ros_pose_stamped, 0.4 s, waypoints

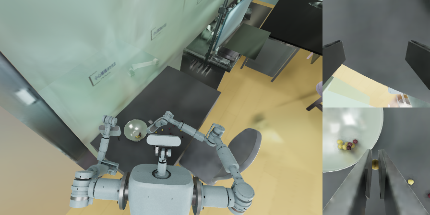R 557 116 126, 29 37 -88, 77 -64 -1, 8. L 443 415 110, -4 0 -100, 1 -100 0, 88. Camera -125 16 1444, 56 1 -83, 6 -100 3
right_pose: {position: {x: 0.5569, y: 0.1162, z: 0.1264}, orientation: {x: -0.879, y: -0.411, z: -0.217, w: 0.108}}
right_gripper: {position: 0.0079}
left_pose: {position: {x: 0.4427, y: 0.4148, z: 0.1103}, orientation: {x: 1.000, y: 0.006, z: -0.019, w: 0.001}}
left_gripper: {position: 0.0880}

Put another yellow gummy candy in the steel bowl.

right_pose: {position: {x: 0.5160, y: 0.2111, z: 0.0900}, orientation: {x: -0.835, y: -0.466, z: -0.256, w: 0.144}}
right_gripper: {position: 0.0000}
left_pose: {position: {x: 0.4427, y: 0.4147, z: 0.1102}, orientation: {x: 1.000, y: 0.006, z: -0.019, w: 0.001}}
left_gripper: {position: 0.0869}
